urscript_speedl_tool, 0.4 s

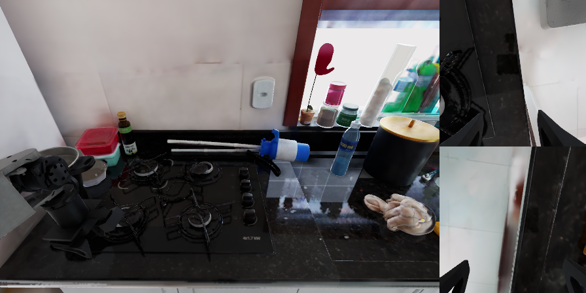R 762 502 266, -19 98 -2, -12 0 99, 89. L -292 462 298, 15 99 -3, -15 0 -99, 51. Base. Head 0 33. Camera 587, 0 55 84, 100 0 0

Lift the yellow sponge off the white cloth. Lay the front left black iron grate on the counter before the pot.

speedl(in_tool([0.000, 0.000, 0.000, 0.00, 0.00, 0.00]), a=5) # right
rq_move(2) # right
speedl(in_tool([0.000, 0.000, 0.000, 0.00, 0.00, 0.00]), a=5) # left
rq_move(110) # left
set_base([0.048, 0.003, 0.000])
set_head([0.00, 0.00])
